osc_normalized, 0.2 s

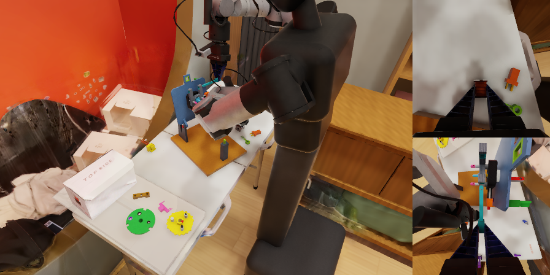R 364 -120 267, -14 34 -93, 93 -28 -24, 14. L 251 -156 24, -8 -50 -86, -99 16 0, 26. Camera -172 843 942, 38 -62 -68, -85 -53 0

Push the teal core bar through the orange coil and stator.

[0.000, 0.000, 0.000, 0.000, 0.000, 0.000, 1.00, -0.005, 0.008, 0.103, -0.001, -0.003, -0.003, 1.00]
